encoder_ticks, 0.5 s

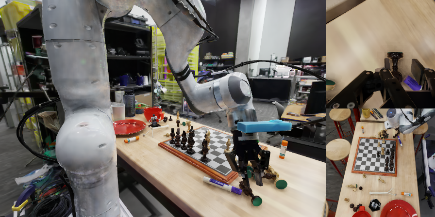R joints -20 -1 -2 -141 -36 128 -53, 366 -252 61, -28 -41 -87, -83 56 0, 33. Camera -103 -384 399, 64 73 -26, 75 -66 0
1821,2035,2021,438,1642,3507,1449,33

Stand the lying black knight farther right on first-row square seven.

1816,2043,2027,444,1641,3506,1451,34
